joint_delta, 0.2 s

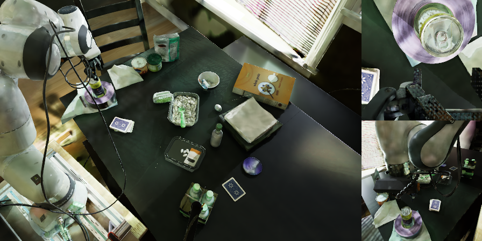R joints 4 17 32 -126 -17 140 105, 454 323 192, 4 -2 -100, 82 57 2, 58. Camera 82 -510 1086, 40 34 -85, 64 -76 0

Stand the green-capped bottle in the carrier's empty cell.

R457453509469545480441491
